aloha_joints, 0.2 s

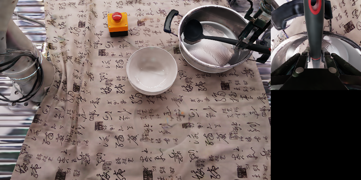R joints 17 -44 0 78 0 31 53, 730 108 93, -1 0 -100, -60 -80 1, 23. Camera 362 -315 723, -1 37 -93, 100 1 -1
[0.294, -0.763, 0.000, 1.367, 0.003, 0.544, 0.928, 0.24]

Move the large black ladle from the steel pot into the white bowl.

[0.267, -0.766, 0.013, 1.304, 0.025, 0.476, 0.900, 0.00]
